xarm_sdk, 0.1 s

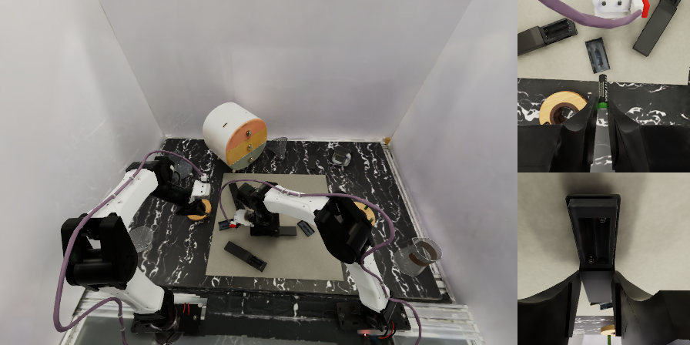R 272 -29 27, 1 0 -100, 100 -1 1, 34. L 296 219 138, 0 -71 -71, -100 0 -1, 9. Camera -81 8 817, 62 2 -78, -1 -100 -3
right.set_servo_cartesian([271.8, -29.3, 27.3, 179.2, 0.2, 89.6])
right.set_gripper_position(325)
left.set_servo_cartesian([296.2, 218.8, 138.5, -179.6, -44.8, -90.3])
left.set_gripper_position(90)

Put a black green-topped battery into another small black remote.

right.set_servo_cartesian([270.4, -25.8, 19.9, 180.0, 0.1, 90.2])
right.set_gripper_position(169)
left.set_servo_cartesian([296.0, 218.7, 138.6, -179.7, -44.9, -90.3])
left.set_gripper_position(0)
